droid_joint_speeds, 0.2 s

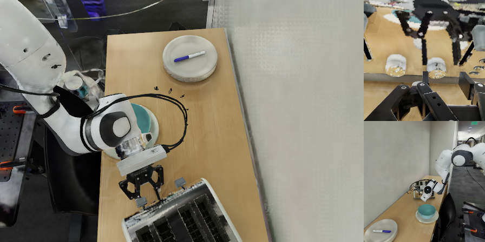R joints 9 50 -24 -108 -84 152 -43, 610 -253 55, 25 -73 -63, -92 -39 9, 49. Camera 701 -424 926, 3 45 -89, 100 -6 0

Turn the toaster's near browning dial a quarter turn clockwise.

[0.01, 0.00, -0.01, 0.00, 0.02, 0.00, -0.02, 0.45]
